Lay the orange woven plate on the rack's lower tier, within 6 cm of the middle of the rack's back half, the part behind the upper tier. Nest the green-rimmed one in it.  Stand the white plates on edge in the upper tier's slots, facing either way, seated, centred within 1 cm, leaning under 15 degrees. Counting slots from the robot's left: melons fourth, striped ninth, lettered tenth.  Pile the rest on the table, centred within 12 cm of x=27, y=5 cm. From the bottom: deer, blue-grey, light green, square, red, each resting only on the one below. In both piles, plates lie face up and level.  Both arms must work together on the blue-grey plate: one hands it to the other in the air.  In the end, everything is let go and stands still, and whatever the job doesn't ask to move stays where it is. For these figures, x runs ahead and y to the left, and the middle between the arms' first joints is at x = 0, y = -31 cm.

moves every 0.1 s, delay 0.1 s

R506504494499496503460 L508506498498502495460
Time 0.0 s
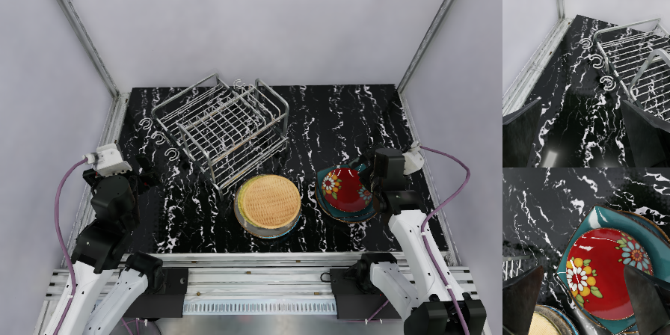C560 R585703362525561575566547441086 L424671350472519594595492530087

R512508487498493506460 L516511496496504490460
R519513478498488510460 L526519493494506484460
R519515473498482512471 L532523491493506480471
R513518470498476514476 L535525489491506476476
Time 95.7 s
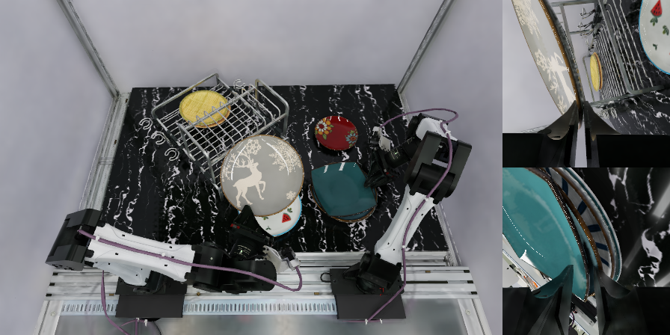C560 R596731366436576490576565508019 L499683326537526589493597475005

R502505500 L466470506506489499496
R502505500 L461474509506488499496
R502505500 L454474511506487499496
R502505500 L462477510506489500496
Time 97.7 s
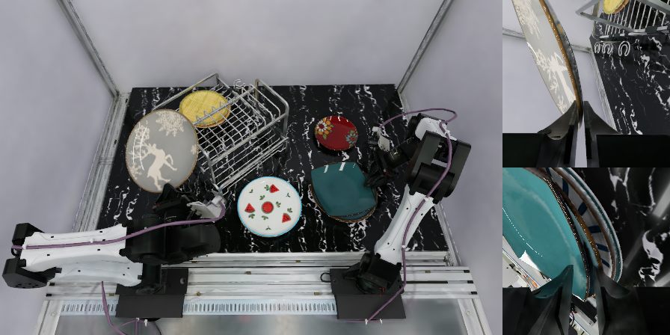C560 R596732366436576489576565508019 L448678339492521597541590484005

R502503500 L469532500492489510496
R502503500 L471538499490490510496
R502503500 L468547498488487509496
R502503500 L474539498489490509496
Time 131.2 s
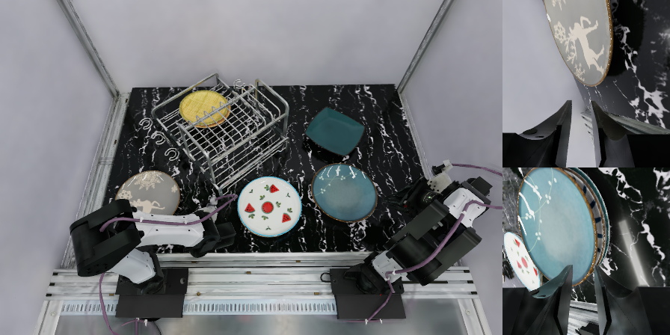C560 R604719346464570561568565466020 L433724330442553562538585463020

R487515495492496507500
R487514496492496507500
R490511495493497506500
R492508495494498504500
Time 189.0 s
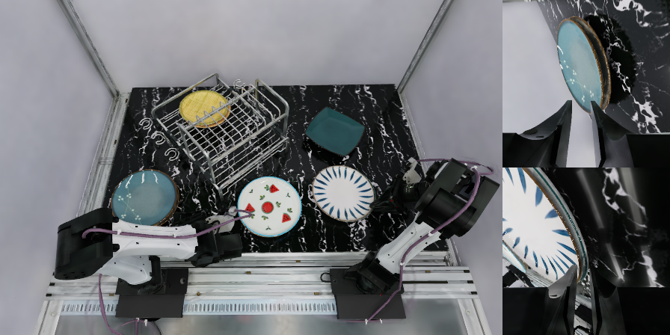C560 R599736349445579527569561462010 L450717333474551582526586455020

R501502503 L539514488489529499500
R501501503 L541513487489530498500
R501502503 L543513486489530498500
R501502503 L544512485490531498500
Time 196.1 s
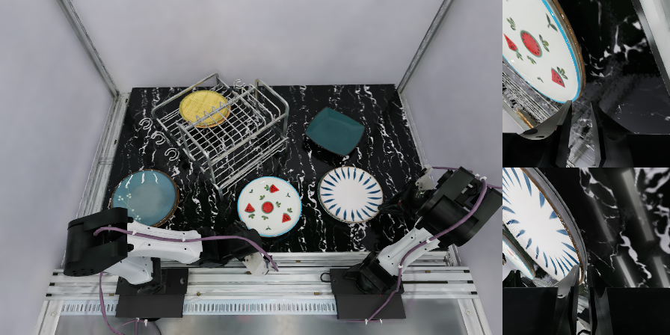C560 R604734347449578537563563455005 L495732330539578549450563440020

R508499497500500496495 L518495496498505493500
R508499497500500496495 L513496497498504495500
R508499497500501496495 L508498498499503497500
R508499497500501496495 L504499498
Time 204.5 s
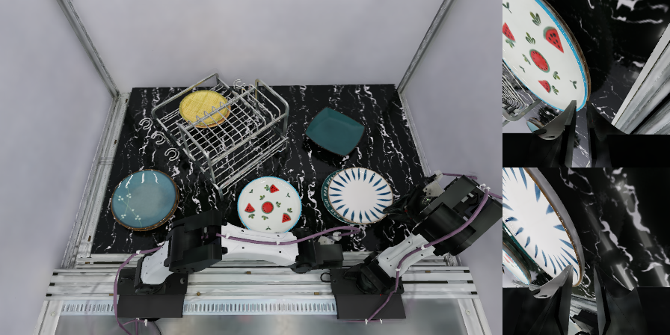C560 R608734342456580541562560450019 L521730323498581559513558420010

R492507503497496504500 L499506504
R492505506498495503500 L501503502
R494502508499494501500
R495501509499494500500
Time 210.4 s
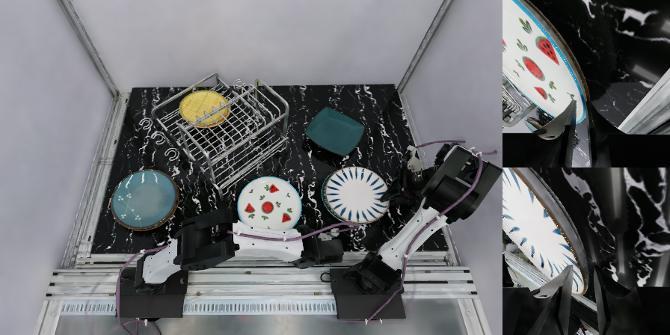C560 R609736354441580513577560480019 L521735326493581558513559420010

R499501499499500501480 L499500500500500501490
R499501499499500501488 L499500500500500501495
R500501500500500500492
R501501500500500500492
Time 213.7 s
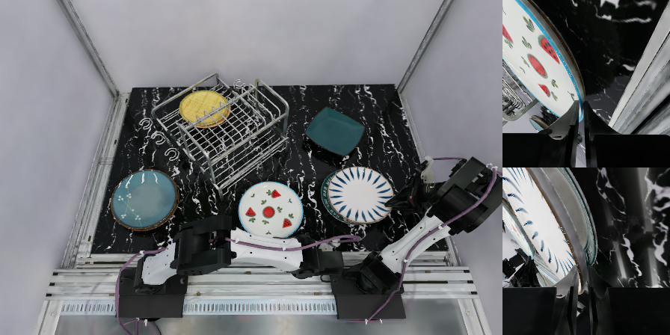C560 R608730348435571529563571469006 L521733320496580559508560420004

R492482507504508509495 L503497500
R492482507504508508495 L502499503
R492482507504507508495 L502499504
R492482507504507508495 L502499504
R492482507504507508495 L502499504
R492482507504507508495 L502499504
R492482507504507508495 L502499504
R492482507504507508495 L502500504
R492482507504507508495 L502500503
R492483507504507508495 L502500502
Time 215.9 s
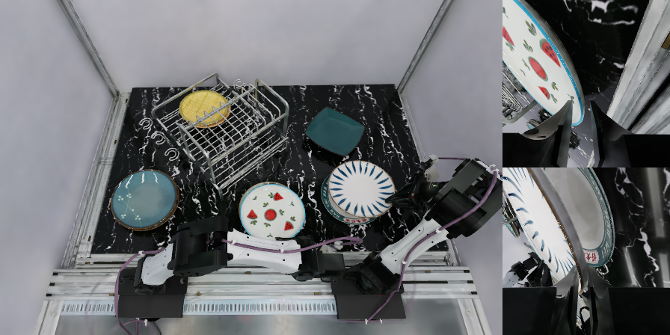C560 R607722348436568535559573466006 L523733319499581559509558419020

R489454521510503497495 L498508510500497504500
R486455525512503495495 L498510508500497505500
R483457528513502494495 L498512507500498505500
R482458529514502492495 L497514507500498506500
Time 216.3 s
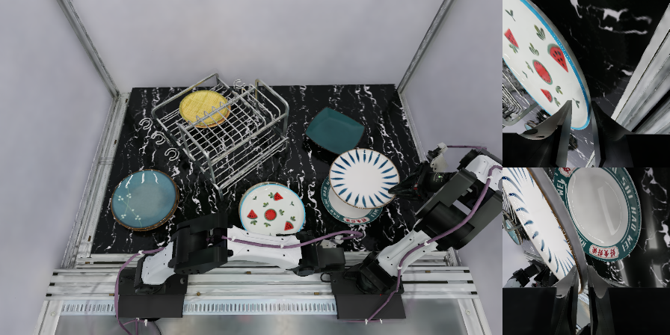C560 R605711351442570542563571469006 L523732321499581559512558420020

R483456534517502491495 L496514506500498506500
R486455538519503489495 L495512505500498506500
R488456541520503489495 L496511504500499506500
R489455544521503488495 L496509503500499506500
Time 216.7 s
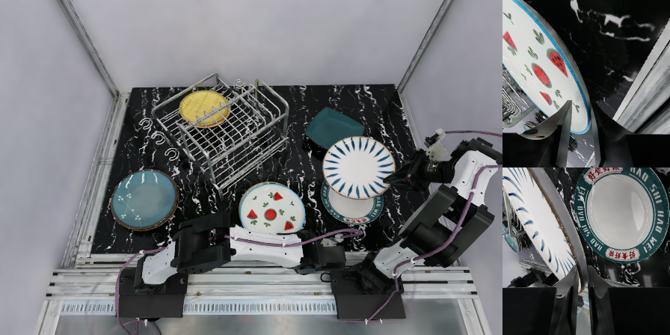C560 R598700355449571548569567473006 L523734322499581558512558420020

R492456545521503488495 L496509503500499506500
R496459544521503488495 L495509503500499506500
R500464541519503488495 L494510503500499506500
R504469539518503487495 L494510503500499506500
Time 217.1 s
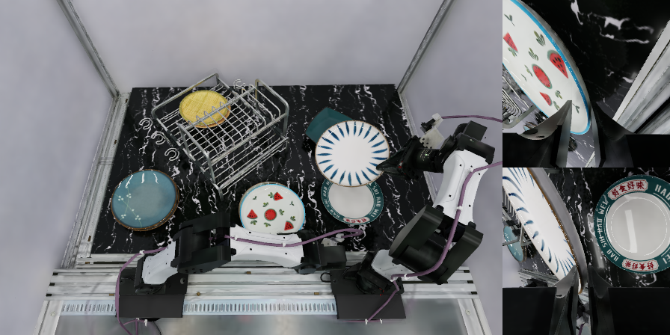C560 R591690360454569556572566478006 L524734322499581558513558420020

R507472538517502487495 L494510503501499506500
R508473537517502487495 L494510503501499506500
R510473536518501487495 L494510503500499506500
R510473536518501487495 L494510503500499506500
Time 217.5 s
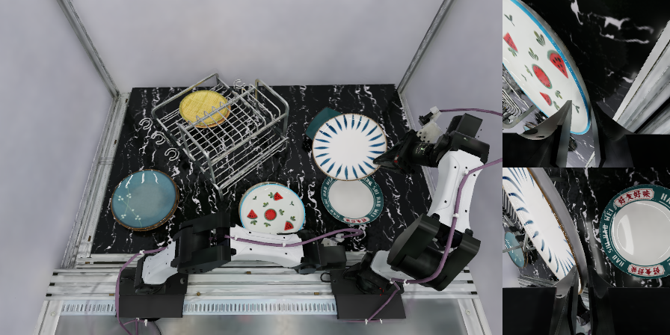C560 R589687362457569558573564478006 L524734322499581558513558420020

R510472535518501487495 L494510503501499506500
R509471536519500487495 L494510503501499506500
R509471536519500487495 L494510503500499506500
R510472535519500488495 L494510503500499506500
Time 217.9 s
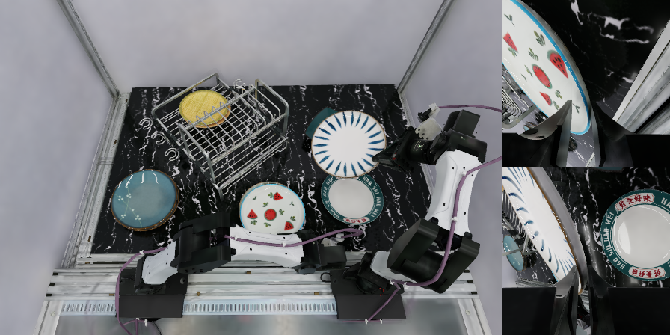C560 R588685364459569559575563478006 L524734322499581558513558420020

R511474534518500489495 L494510503501499506500
R512475533518500489495 L494510503501499506500
R513476532518500489495 L494510503500499506500
R512476532518499489495 L494510503501499506500
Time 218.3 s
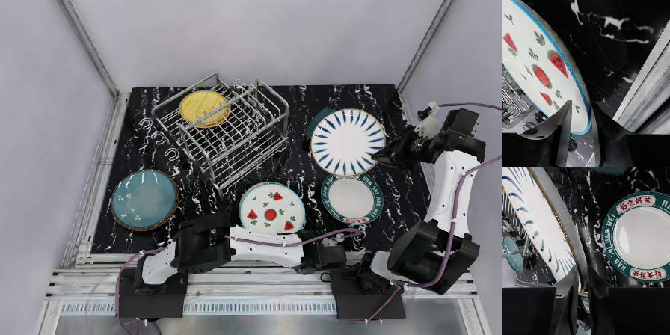C560 R588685364460569560575562478006 L524734322499581558513558420020

R512476532518499489495 L494510503501499506500
R512476532518499489495 L494510503500499506500
R512476532518499489495 L493510503500499506500
R512477532518499489495 L493510503500499507500
R512477532518499489495 L493510503501499507500
R512478531517499490495 L493510503501499507500
R512480528516500491495 L493510503500499507500
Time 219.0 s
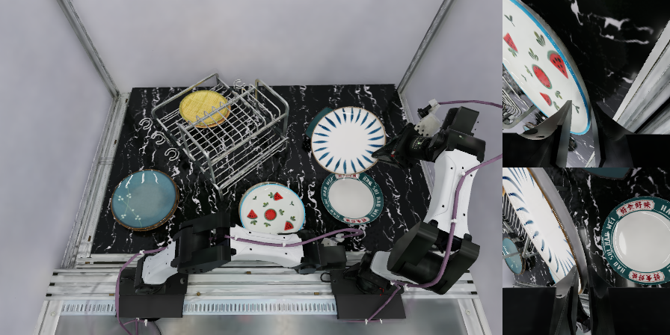C560 R588684365461569561576561480006 L524734322499581558513558420020

R511481527515500491495 L493510503500499506500
R511481527515500491495 L493509503501499506500
R511481527515500491495 L493510503501499506500
R511481527515499491495 L493509503500499506500
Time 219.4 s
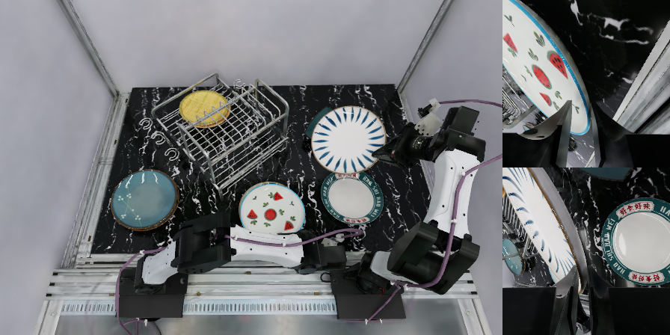C560 R588683365461569562576561480006 L524734322499581558513558420020

R511481527515499491495 L493509503500499507500
R511481527515499491495 L493509503500499507500
R511482527515499491495 L493510503500499507500
R511483526515499492495 L493509503501499507500
R511484525514499492495 L493510503501499507500
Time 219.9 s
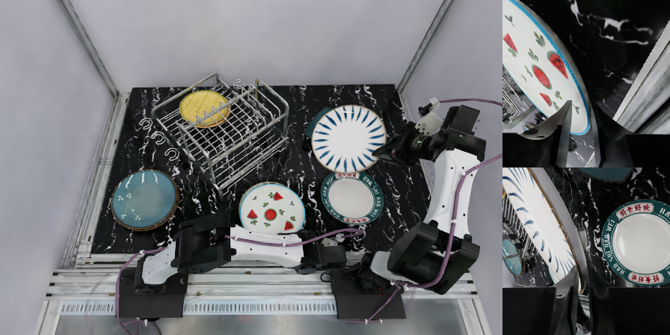C560 R588682366462568563577561481006 L524734322499581558513558420020

R511486524513500493495 L493509503500499507500
R511486523513500493495 L493509503500499507500
R510486523513500493495 L493509503500499507500
R510486523513500493495 L493510503501499507500
R511486523513500493495 L493510503500499507500
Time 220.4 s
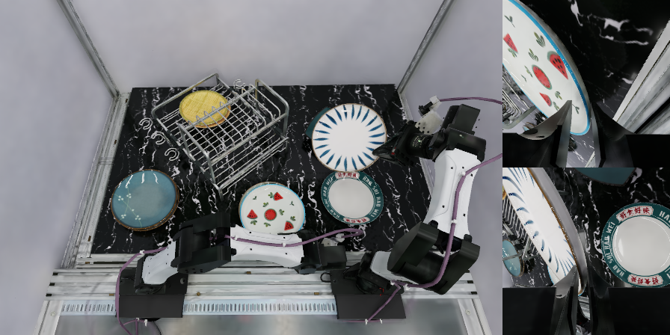C560 R588682366462568563577561481006 L524734322499581558513558420020

R510486523513500493495 L492509503500499506500
R510486523513500493495 L492506502501499506500
R510486522512500493495 L492504502501499505500
R510486522512500493495 L492504502501499505500
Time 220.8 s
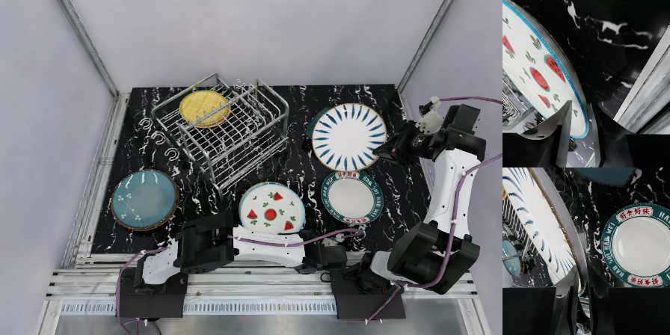C560 R588682367462568563577561481006 L524735323498581558512558420020

R510486522512500493495 L492504502501500505500
R510487522512500493495 L492504502501500505500
R510486522512500493495 L493504502501500505500
R510487522512500493495 L493504502501499505500
R510487522512500493495 L492504502501499505500
R510486522512500493495 L492504502501499505500
R510486522512500493495 L492504502501500505500
R510487522512500493495 L493504502501500505500
R510487522512500493495 L492504502501500505500
R510487522512500493495 L493504502501499505500
R507480528515501491495 L492504502501499505481
R505474533517501488495 L492504502501499505481
R502467537520502487495 L492504502500499505488
R501463538521504486495 L493506500499499505493
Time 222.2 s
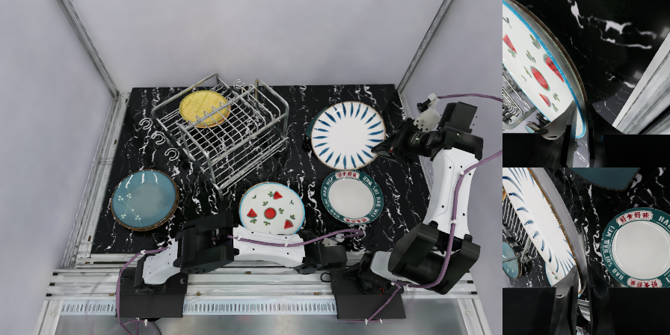C560 R587681369464567565580558484006 L524735323498580559512559420008

R505467534520504488495 L493506500499499505493
R509472529517504490495 L493500500503500506493
R513477526515504492495 L493495500508502506493
R514480524514504493495 L493490500512503507493
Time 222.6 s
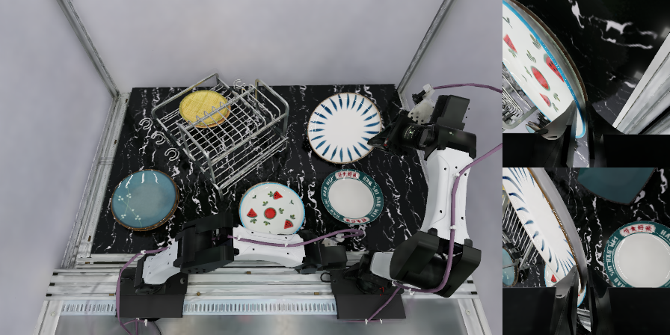C560 R585677372468566568582555486006 L524734324497579561511561421007

R512480523514503493495 L493489500514503507494
R512480523514502493495 L494487501515503507495
R511480523514502493495 L494486502516503506495
R511480523514502493495 L494485505517503507495
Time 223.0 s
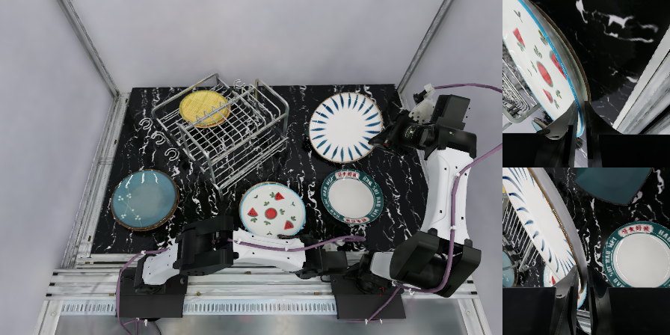C560 R585678372469566568582555485006 L524733322498577564509564424006

R511480523514502493495 L495482507518504507495
R511480523514501493495 L494479509520504507495
R511480523514501493495 L493478511520503507495
R510480523514501493495 L493479512519502506495
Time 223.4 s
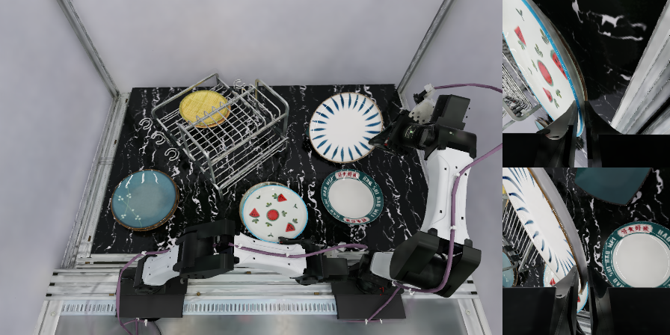C560 R585678372469566568582555484006 L525732320499574567507567426006

R510480523514501494495 L492480514518502507495
R511480523514501494495 L491481514517501507495
R510480523514501493495 L491482514516501507495
R510480523514501493495 L491482513516501507495
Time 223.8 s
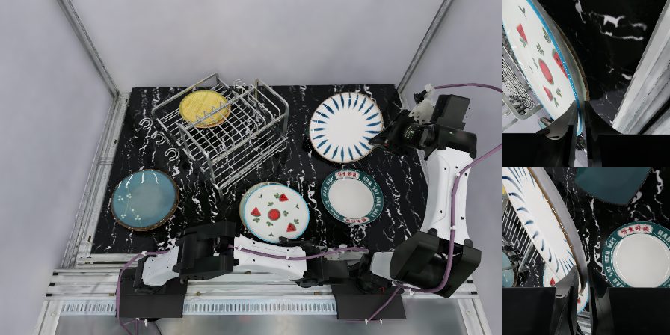C560 R585677372469566568582555484006 L525731320499573568506568427006

R510480523514501494495 L492482513515501506495
R511480523514501494495 L492483513515501506495
R510480523514501494495 L492483513515501506495
R510480523514501493495 L492483512515501506495
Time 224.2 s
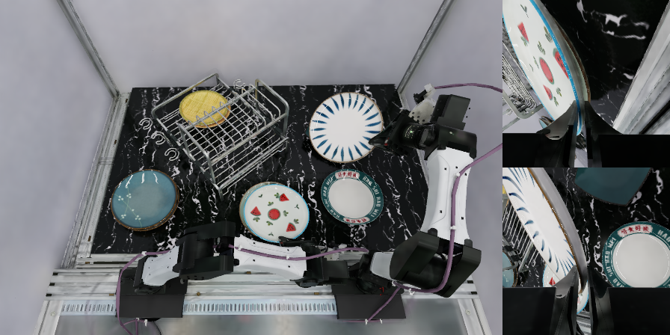C560 R585677372469566568582555484006 L525731321499572569506569428006

R510480523514501493495 L492483512515501506495
R510480523514501494495 L492483512515501506495
R511480523514501494495 L492483512515501506495
R510480523514501494495 L492483512514501506495
R510480523514501494495 L492484512514501506495
R510480523514501493495 L492484512514501506495
R510480523514501493495 L492483512514501506495
R510480523514501494495 L492484512514501506495
R510480523514501494495 L492484512514501506495
R510480523514501494495 L492483512514501506495
R510480523514501494495 L492483512514501506495
R510480523514501493495 L492483512514501506495
R510481522514501494495 L492483512514501506495
R509483520513501494495 L492484512514501506495
R508486518511501495495 L493484512514501506495
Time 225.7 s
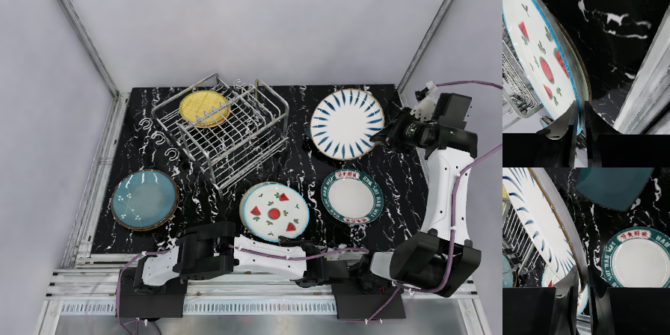C560 R586676374470564571583554486006 L524731321498572570505570429006

R508487516510501495495 L495485511513501504495
R507488516510501495495 L497486510512501503495
R507488516510501495495 L498486510512501502495
R507488516510501496495 L498486510512501502495
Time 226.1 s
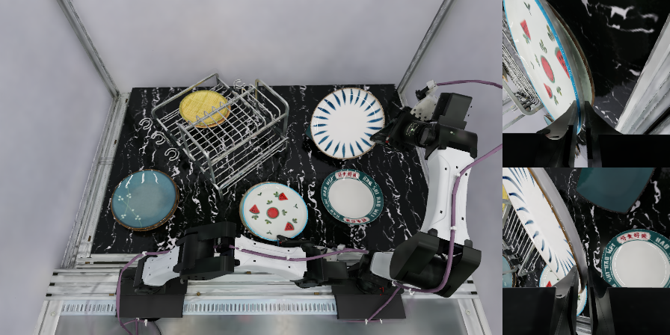C560 R586676374470564571583554486006 L523731321497570571504571430006

R507488516510501496495 L498486510512501502495
R507488515510501496495 L498486510511501502495
R507488515510501496495 L498487510511501502495
R503477523513502493495 L498486510511501502495
R499466530517503490495 L498487510511501503495
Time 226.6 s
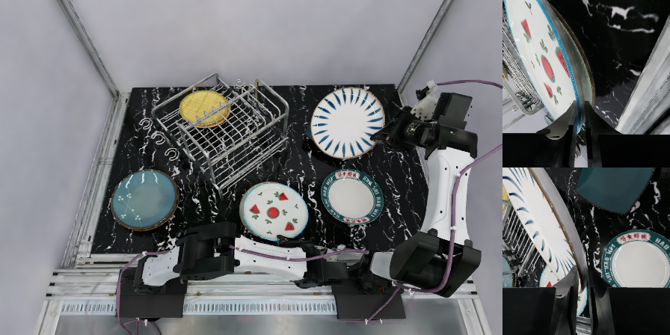C560 R586676374471564571583554486006 L523730321497570571504571430006

R493450539522505486495 L498487510511501502495
R490437546527507483495 L498487510511501502495
R489429550531510482495 L498486510511501502495
R489425552533513481495 L498486510511501502495
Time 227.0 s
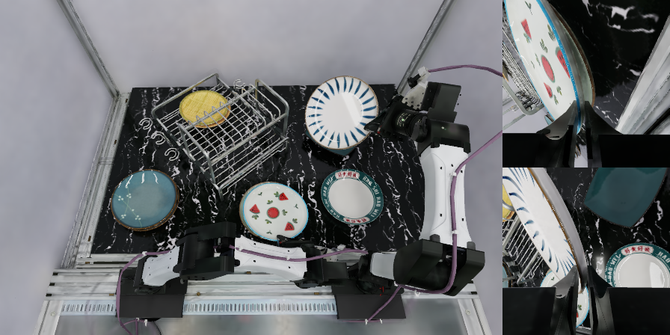C560 R580667379475559576588547492006 L523730321497570571504571430006

R499440544528513486495 L498487510511501502495
R497439544529514486495 L498486510511501502495
R494437545530515486495 L498486510511501502495
R482433547533516483495 L498486510511501502495
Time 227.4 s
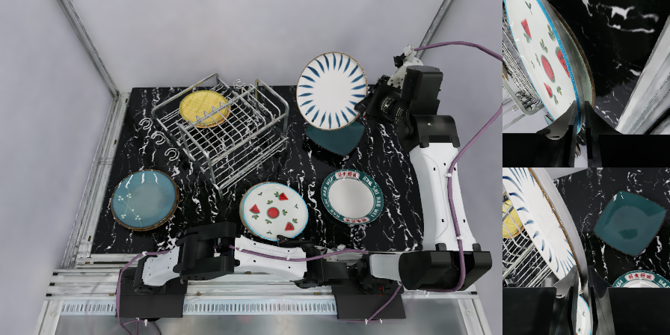C560 R572655387486549586594533496006 L523730321497570571504571430006

R485438541530513488495 L498486510511501502495
R482433538533514488495 L498486510511501502495
R485437533532515489495 L498487509511501502495
R481438532532516488495 L498489508509500502495
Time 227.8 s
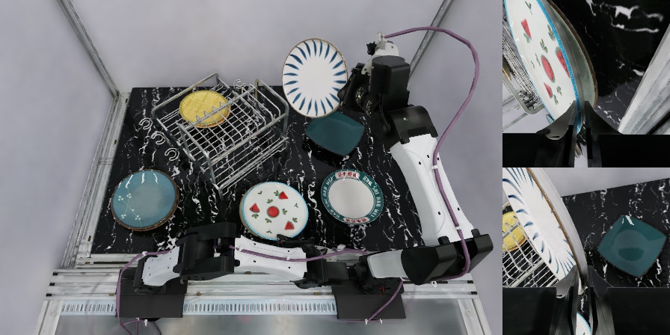C560 R560648393492539592598521500006 L523729322497568573503574432006

R473440530532514489495 L499491507507500501495
R486445525528513494495 L500493506506500501495
R488449522528514495495 L501494505505500500495
R486451519527515496495 L501494505505500500495
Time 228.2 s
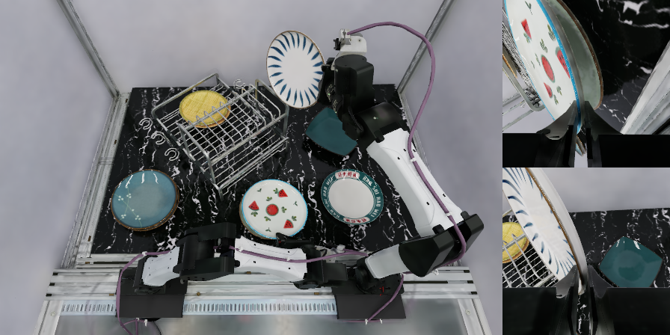C560 R546646396493530595599509505006 L522729323496566575501575434006

R478451517528515496495 L501494505505500500495
R482455516525513499495 L501494505505500500495
R480460514524511499495 L501494505505500500495
R485461512523513500495 L502494505505500500495
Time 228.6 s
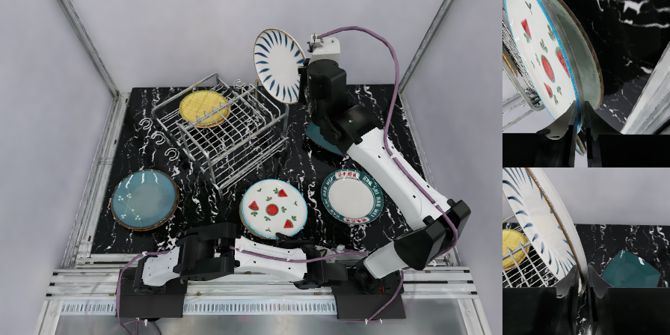C560 R535645397495523597600498506006 L522729323496566575501575434006

R487460511523514500495 L502494505505500500495
R488463510522513502495 L502494505505500499495
R489466509520512503495 L502495504504500499495
R495467508519512504495 L502495503503500499495
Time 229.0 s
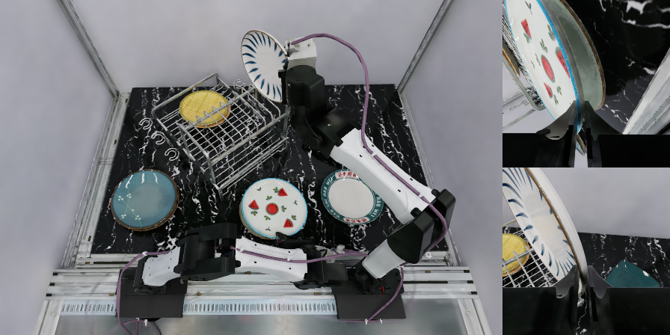C560 R527644399497516599599490505006 L522728323496565576501576435006

R500467507518513506495 L502495503503500499495
R502468506517512506495 L502495503503500499495
R503469506516511507495 L502495503503500499495
R503471505515511507495 L502495503503500499495
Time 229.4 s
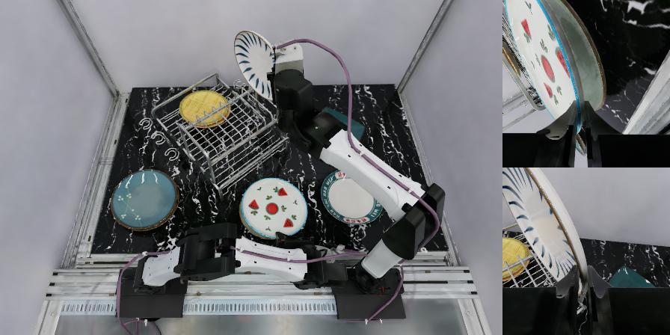C560 R523644399498511599599486503006 L522728323496565576501576435006

R503473505514511507495 L502495503503500499495
R502475505514510507495 L502496502
R503474505513510508495 L501496502
R506473504513510508495 L501498501
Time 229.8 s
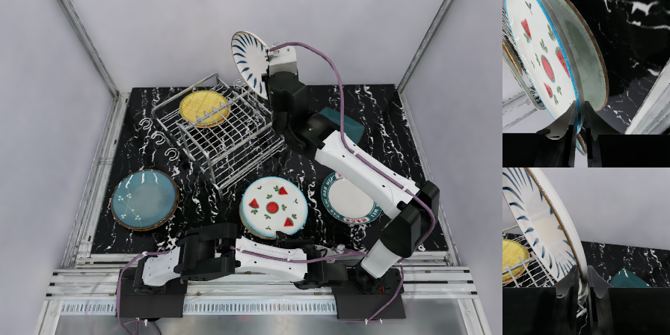C560 R521644399499510600599485502006 L523728324496563577501577437006

R509472504513510509495
R510471504513510509495
R511471504513510510495
R510472504512510510495
